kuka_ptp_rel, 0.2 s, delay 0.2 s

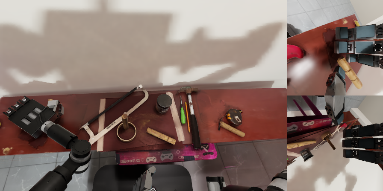R joints 128 -93 -104 39 -57 -116 -62, 223 21 103, 85 29 -45, -30 -44 -85, 28, tips -111 -68 128, -100 -101 128, -76 -118 128, -53 -137 120. L joints -88 -84 -84 57 -88 86 -115, 483 448 45, 0 -1 -100, -14 99 0, 0, tips -114 73 124, -103 103 115, -52 84 98, -32 104 94. Torso joints 11. Base. Camera 221 56 734, 49 -5 -87, -1 -100 6

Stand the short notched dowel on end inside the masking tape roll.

R: GRIP(27.2)
L: PTP_REL {A1 0.20, A2 0.40, A3 0.10, A4 0.02, A5 0.00, A6 0.00, A7 0.02}
